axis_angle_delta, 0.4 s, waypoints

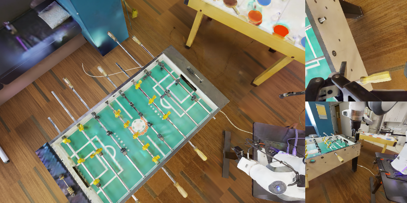R 496 -8 307, 10 -35 -93, -43 83 -35, 88. Camera 1045 -2 1396, 4 -25 -97, -99 -16 0

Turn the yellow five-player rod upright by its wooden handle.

position: 5.8 10.1 -4.3; rotation: -0.55 0.32 0.77 30.7
